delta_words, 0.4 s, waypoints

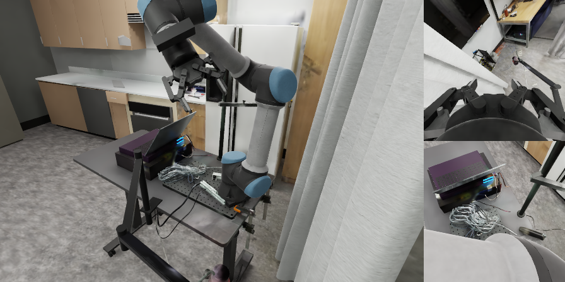R -11 151 517, 49 71 -51, -87 40 -28, 85. Camera 785, 0 44 90, 100 0 0

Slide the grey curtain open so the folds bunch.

R right 113 down 23 near 132 tipnear 16 ccw 31
